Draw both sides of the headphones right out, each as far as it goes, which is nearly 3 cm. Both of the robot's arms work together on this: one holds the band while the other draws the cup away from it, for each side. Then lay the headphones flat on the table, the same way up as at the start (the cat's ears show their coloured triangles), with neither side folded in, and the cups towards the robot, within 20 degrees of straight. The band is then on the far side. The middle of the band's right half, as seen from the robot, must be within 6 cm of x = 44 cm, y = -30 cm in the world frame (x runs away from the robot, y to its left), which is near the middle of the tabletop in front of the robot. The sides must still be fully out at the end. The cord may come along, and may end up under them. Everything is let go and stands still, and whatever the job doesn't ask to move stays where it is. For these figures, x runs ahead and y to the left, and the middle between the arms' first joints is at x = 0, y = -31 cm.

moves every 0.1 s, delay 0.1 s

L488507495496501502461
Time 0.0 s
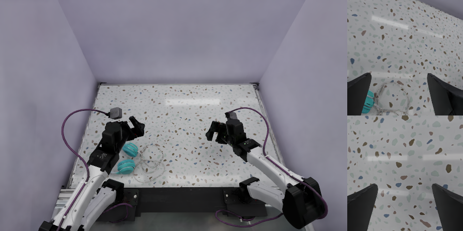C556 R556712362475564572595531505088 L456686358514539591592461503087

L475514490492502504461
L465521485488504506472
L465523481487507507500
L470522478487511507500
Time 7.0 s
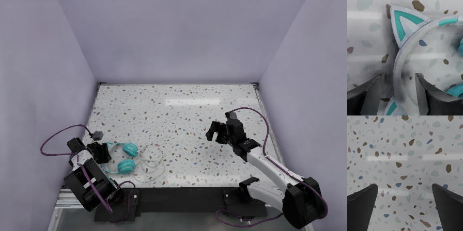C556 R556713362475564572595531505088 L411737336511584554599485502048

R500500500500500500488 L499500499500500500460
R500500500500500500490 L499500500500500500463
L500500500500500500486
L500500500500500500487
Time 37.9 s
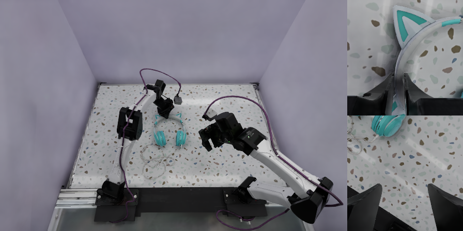C556 R544692345461577551579500561075 L494737404554584498519486403014

L500488501501500500526
L499480503
L498462503
L497449501
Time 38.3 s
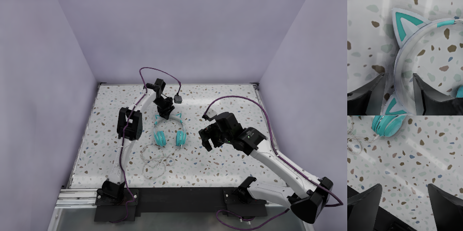C556 R544692345461577551579500561075 L494733404554584499519486403041

L492447487501496500500
L486452472501494500500
L479458457500491499500
L481442465509489496500
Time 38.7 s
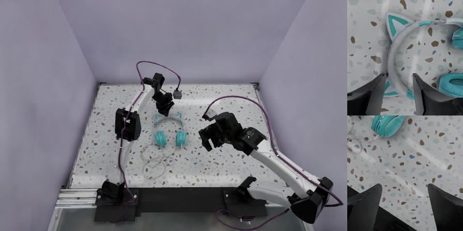C556 R544692345461577551579500561075 L493722399554584497520483404041

L483432476516487493500
L483433479518486493500
L488455491514489495500
L493476501509492497500
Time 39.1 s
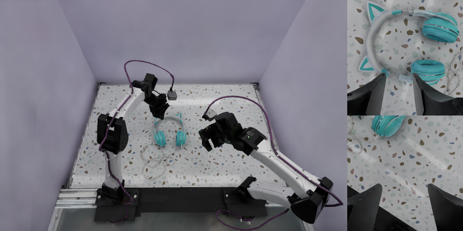C556 R544692345461577551579500561075 L488704385558581508528489405041

L497493510506494499500
L497503509503496500500
L496503507503496500500
L496503507503497501500
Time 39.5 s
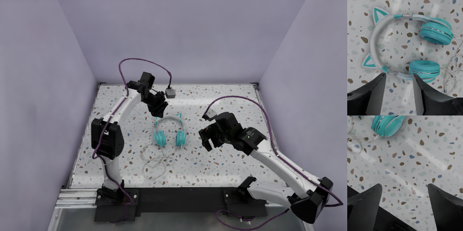C556 R544692345461577551579500561075 L488699385559580513531492405041

L496502506503497501500
L497497506503498501500
L497497504503498501500
L497497502
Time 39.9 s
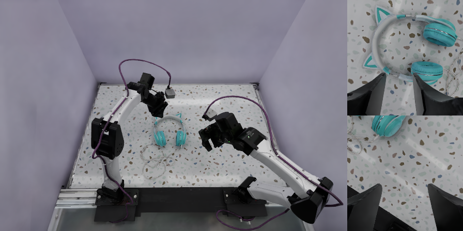C556 R544692345461577551579500561075 L487701386559579515533493406041

L498497500
L498496499
L499495499
L500495499
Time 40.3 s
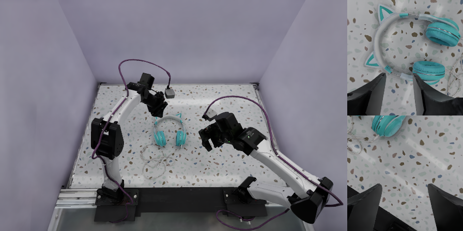C556 R544692345461577551579500561075 L487701387558580517534494406041

L500498499
hold
hold
hold
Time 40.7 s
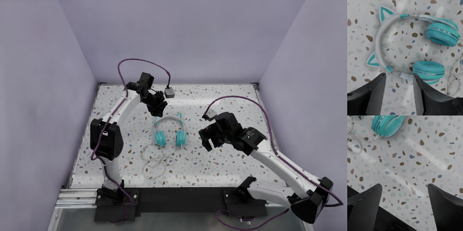C556 R544692345461577551579500561075 L487700387558579517534495406041

hold
hold
hold
hold
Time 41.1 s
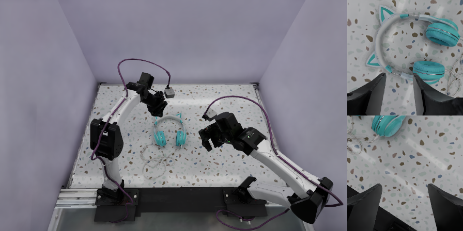C556 R544692345461577551579500561075 L487700387558579517534495406041

hold
hold
hold
hold
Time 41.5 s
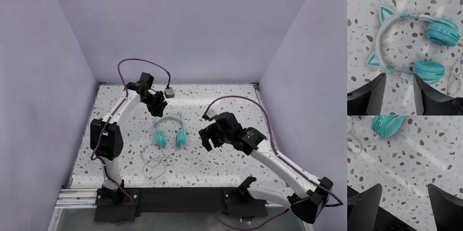C556 R544692345461577551579500561075 L487700387558579517534495406041

hold
hold
hold
hold
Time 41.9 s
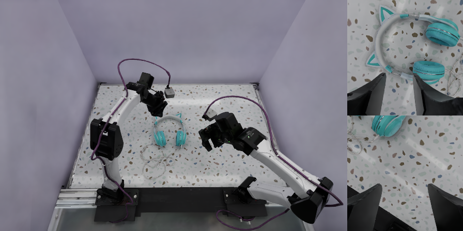C556 R544692345461577551579500561075 L487700387558579517534495406041

done
